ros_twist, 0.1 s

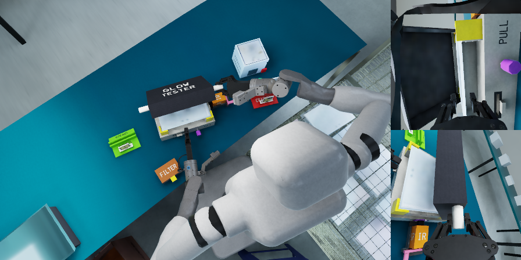R 444 -57 267, 55 70 -45, 70 -9 71, 23. L 369 128 112, 95 -30 -3, -3 1 -100, 27. Camera 64 237 1263, 24 -12 -96, -43 -90 1

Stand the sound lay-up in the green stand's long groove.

right_twist: {linear: {x: 0.000, y: 0.000, z: 0.000}, angular: {x: 0.00, y: 0.00, z: 0.00}}
right_gripper: {position: 0.022}
left_twist: {linear: {x: 0.042, y: -0.014, z: -0.003}, angular: {x: -0.03, y: -0.04, z: 0.03}}
left_gripper: {position: 0.026}
